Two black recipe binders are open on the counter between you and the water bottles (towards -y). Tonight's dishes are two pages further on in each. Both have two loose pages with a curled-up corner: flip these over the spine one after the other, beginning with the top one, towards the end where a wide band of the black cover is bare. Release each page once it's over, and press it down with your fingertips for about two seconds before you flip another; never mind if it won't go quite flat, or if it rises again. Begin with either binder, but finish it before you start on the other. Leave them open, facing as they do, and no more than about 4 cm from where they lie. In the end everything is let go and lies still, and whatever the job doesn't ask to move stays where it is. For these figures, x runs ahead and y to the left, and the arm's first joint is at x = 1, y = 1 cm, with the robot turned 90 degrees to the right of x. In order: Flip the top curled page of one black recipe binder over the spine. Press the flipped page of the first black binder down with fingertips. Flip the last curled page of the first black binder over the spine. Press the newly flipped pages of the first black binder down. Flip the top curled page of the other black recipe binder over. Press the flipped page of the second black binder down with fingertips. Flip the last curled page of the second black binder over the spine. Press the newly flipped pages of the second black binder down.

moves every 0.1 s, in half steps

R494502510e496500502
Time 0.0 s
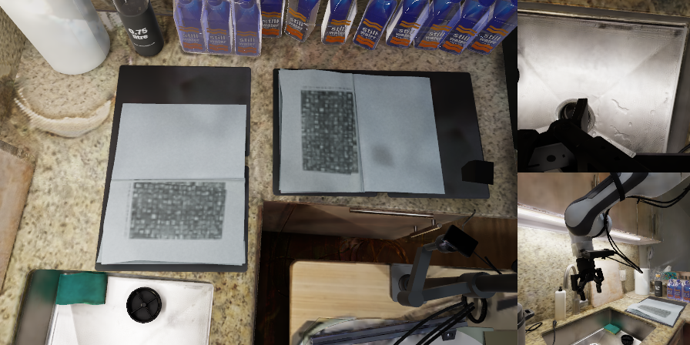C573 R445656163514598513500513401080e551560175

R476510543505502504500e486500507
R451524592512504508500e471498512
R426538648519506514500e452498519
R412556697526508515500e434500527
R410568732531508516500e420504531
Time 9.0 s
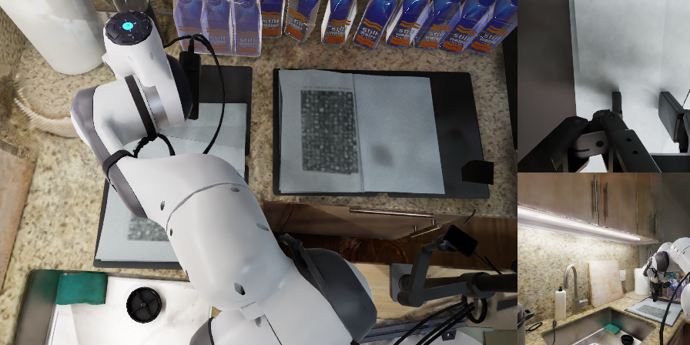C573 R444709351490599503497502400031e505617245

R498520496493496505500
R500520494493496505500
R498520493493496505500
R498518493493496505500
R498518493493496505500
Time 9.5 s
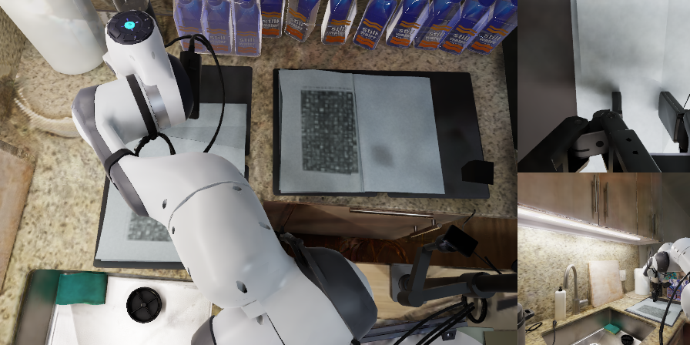C573 R444709351489599502497502400031e505617246

R498518493495498503500
R498518493
R498518493
R498518493
R498518493
R498518493
R500516497
R500512500
R500512500
R500512500
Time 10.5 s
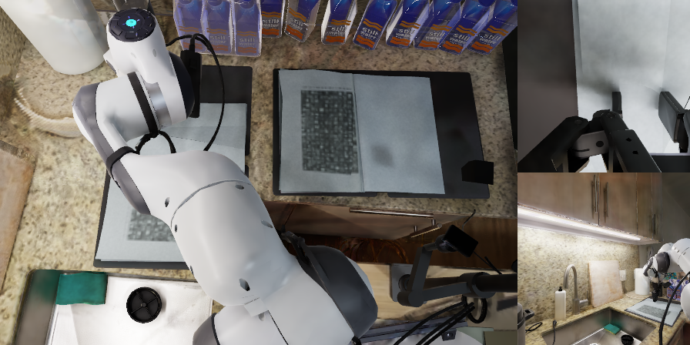C573 R444709352489599502497501400031e506618246

R500512497
R500512497
R500512497
R500512497
R500512497
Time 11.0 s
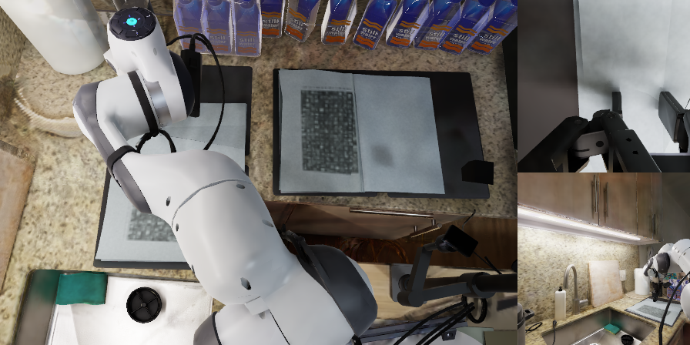C573 R444709352488599501497501400031e506619246

R500512497
R500486497
R500458497
R493436481506498500500
R485418463513498501500
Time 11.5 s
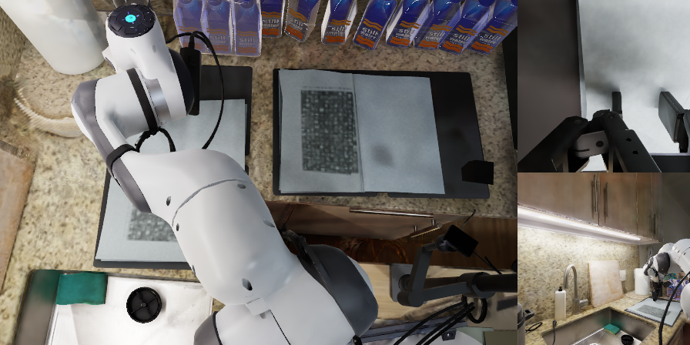C573 R443707352488599502498502400031e506617245

R476418436520498499500
R474422408521498497500
R482434396520500496500
R493446387521502494500
R503454385521504494500
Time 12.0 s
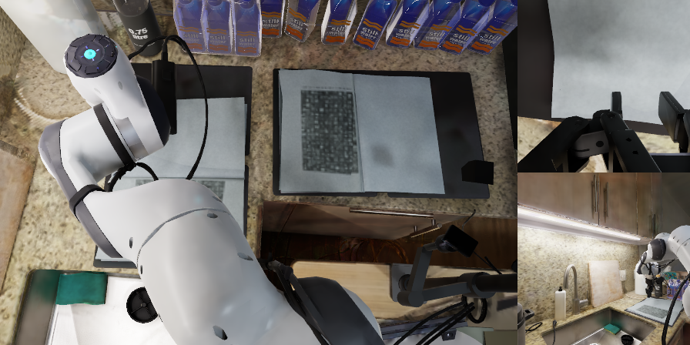C573 R433699342489598515502515401031e502602235

R507458381522504496500
R515462401517504499500
R516464400517504499500
R516464400520504499500
R512464393523504499500
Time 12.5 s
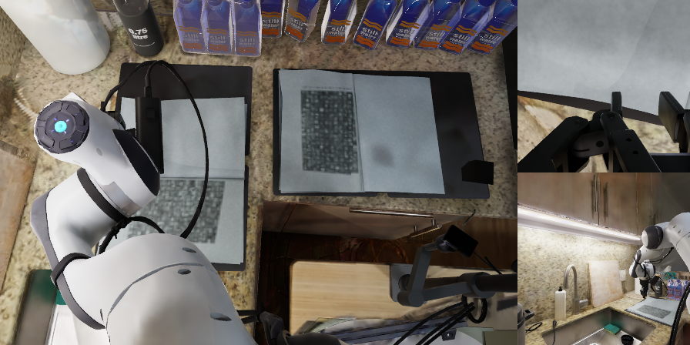C573 R430697327491596527503528404031e501590222

R510468407517504502500
R508470403517504502500
R511470403519504503500
R509472396521504503500
R511474411516504503500
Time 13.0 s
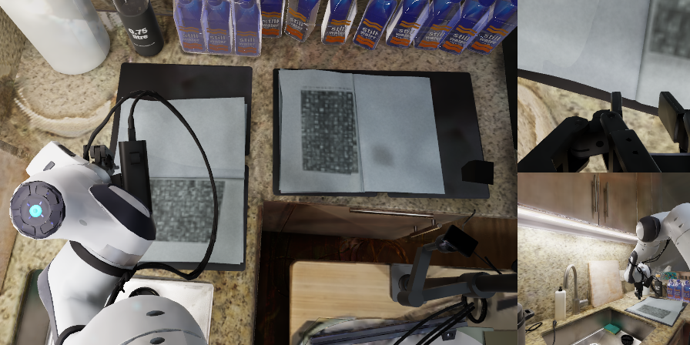C573 R426696312493592540505540409031e500583210

R511478406514504505500
R511478406517504505500
R510480397520504504500
R511482411513504506500
R510486407513502506500
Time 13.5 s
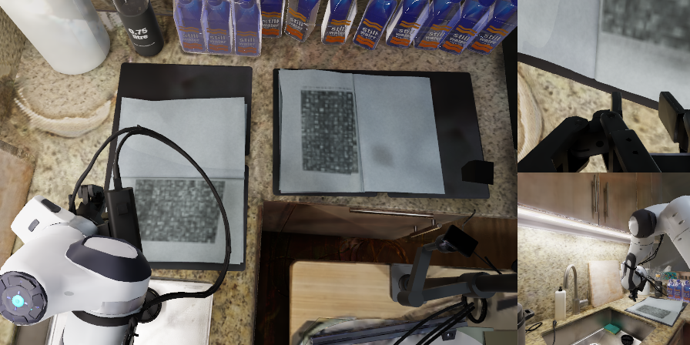C573 R423696298495586551506551415031e498580197

R511490406515502508500
R513490410516504506500
R511500400516504506500
R508506397516502506500
R510510416513502506500
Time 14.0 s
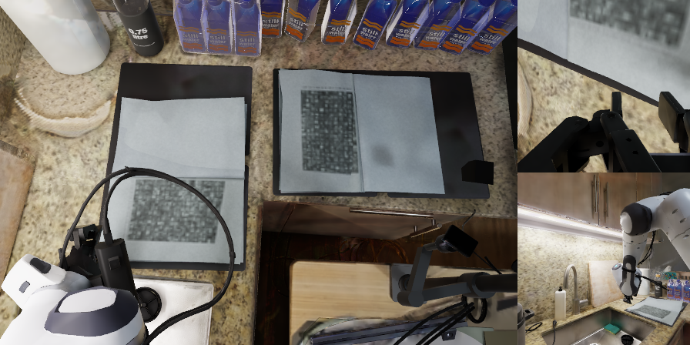C573 R422696282494578562508562422031e496579184

R512518428512504505500
R513522442510504506500
R514522451510504506500
R515516465506504505500
R515516474506504505500
